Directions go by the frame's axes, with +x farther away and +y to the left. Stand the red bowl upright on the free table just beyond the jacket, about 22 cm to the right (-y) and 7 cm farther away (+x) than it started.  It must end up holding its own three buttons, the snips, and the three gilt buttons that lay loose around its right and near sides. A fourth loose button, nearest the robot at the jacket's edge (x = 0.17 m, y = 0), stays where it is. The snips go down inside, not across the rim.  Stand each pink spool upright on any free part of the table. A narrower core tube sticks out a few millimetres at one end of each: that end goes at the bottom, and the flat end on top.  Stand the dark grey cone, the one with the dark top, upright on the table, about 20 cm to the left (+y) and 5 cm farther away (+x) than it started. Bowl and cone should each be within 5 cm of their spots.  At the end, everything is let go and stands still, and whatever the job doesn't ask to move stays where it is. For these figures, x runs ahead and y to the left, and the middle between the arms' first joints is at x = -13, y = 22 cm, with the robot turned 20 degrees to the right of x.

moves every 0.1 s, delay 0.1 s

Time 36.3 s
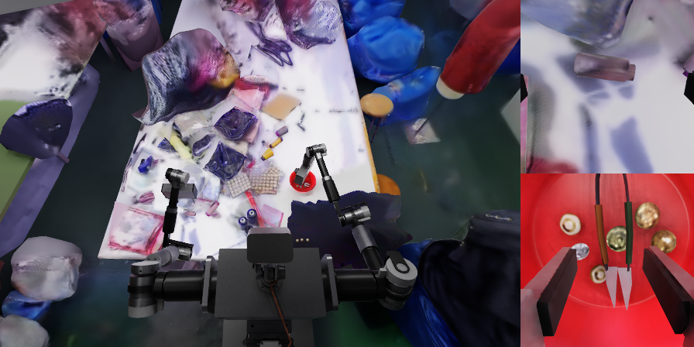C560 R553842433500600500549500587035e588784354 L394823392497600501600503501082e388806325

R500467501500500500525
R500481502501500500505e495496502
R500496502e495500499
R498500499
hold
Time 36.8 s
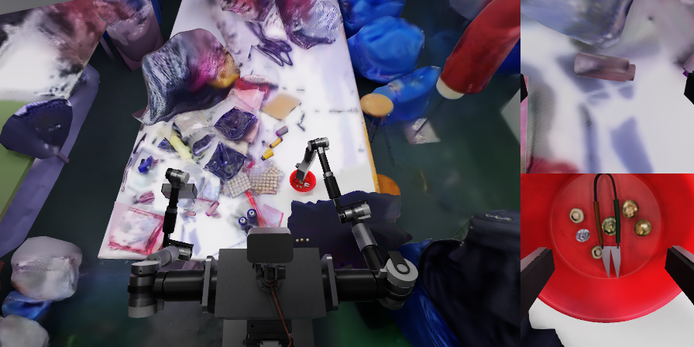C560 R554832434500600500550500587060e588781356 L394823392497600501600503501082e388806325

hold
L499502500499497499500e500500500
L496507499497490495500e501500499
L493513497495482490500e501501498
L490518495492473486500e502502496
L491521493489467483500e503501497
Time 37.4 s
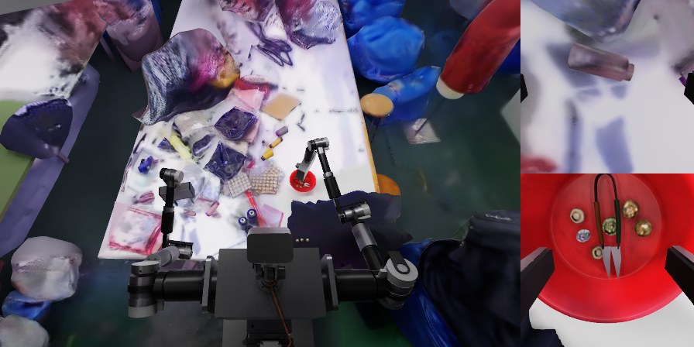C560 R554832434500600500550500587060e588781356 L392828390509599495597493522082e388806324

L494522492487464480500e504502496
L497520492485463478500e505502496
L499518493484463476500e506501497
L502513495484465476500e507502497
L503509496485468477500e507502497
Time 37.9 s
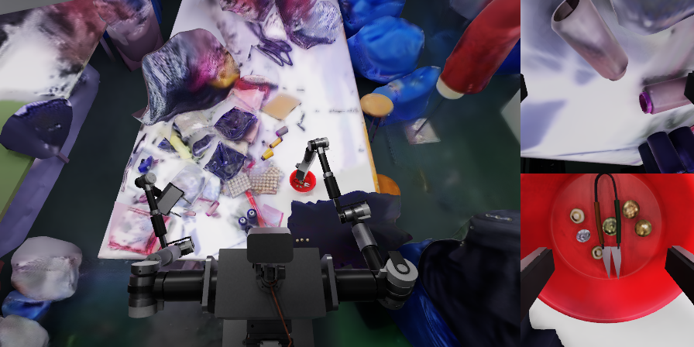C560 R554832434500600500550500587060e588781356 L391839386554584491552476582082e391807321

L504506499487474480500e506501497
L504503500490482484500e504501498
L502501500495489490500e503500499
L500501500498496497500e502500500
hold
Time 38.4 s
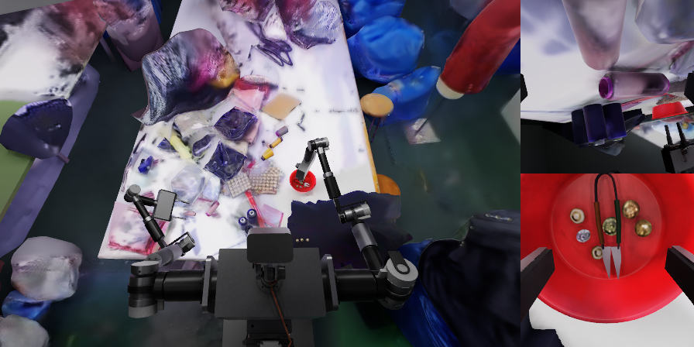C560 R554832434500600500550500587060e588781356 L392841386577564502512482598082e393808320

hold
hold
hold
L502505500500500500463
L504510501500500500463
L505512501500500500489
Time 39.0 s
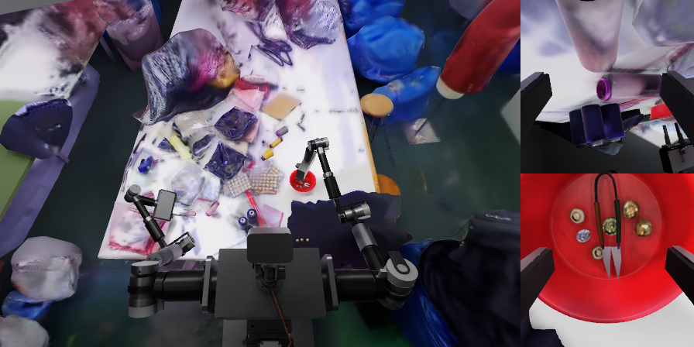C560 R554832434500600500550500587060e588781356 L393842386577564502512482598052e394808320

L504512500
L503512500
L502512499
L501509499
L501506500
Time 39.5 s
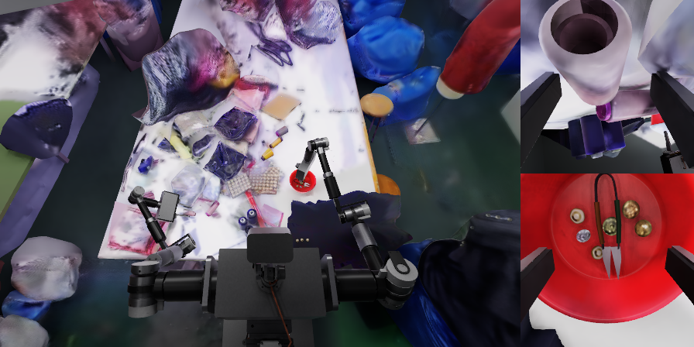C560 R554832434500600500550500587060e588781356 L395848387577564502512482598046e394809319

L501503500500500500460
L500501500500500500460
L500500500500500500473
L500500499500500500473
L500500500500500500473
